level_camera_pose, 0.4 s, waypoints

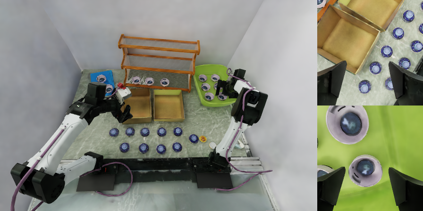R 478 819 603, 11 85 51, 98 0 -21, 88. L -148 642 375, 68 59 44, 55 0 -84, 88. Camera 854, 2 85 53, 100 -2 0
R620705401511585551598500479088 L463661344568559544555500416088

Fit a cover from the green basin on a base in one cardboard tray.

R619705401511585551598500479050
